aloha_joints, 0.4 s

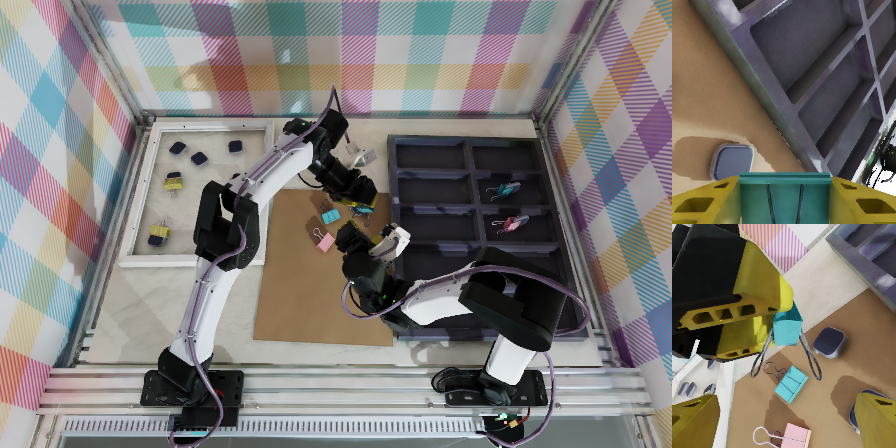R joints 60 99 34 41 52 64, 306 -44 120, 96 8 -26, -12 -73 -67, 68. L joints -31 136 125 -65 42 -3, 380 -51 125, -20 -66 -72, -46 -59 67, 41. Camera -167 10 960, 51 0 -86, 0 -100 -1
[-0.533, 2.376, 2.179, -1.141, 0.737, -0.053, 0.45, 1.051, 1.727, 0.588, 0.708, 0.916, 1.124, 0.73]

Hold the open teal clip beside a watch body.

[-0.533, 2.362, 2.174, -1.132, 0.734, -0.052, 0.32, 1.050, 1.717, 0.596, 0.705, 0.917, 1.122, 0.73]
